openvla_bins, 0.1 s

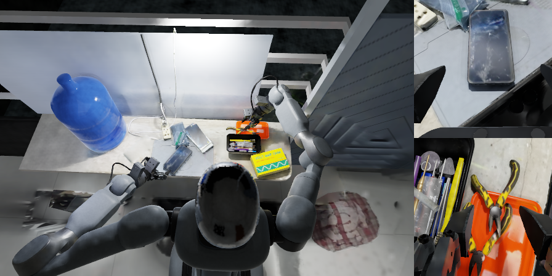R 213 -72 1367, -46 46 76, -14 -88 45, 49. L -226 141 1228, 43 -20 88, 80 54 -26, 97. Camera 1272, -1 -46 -89

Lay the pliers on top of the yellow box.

126 127 128 128 126 127 126 128 128 128 128 128 128 255
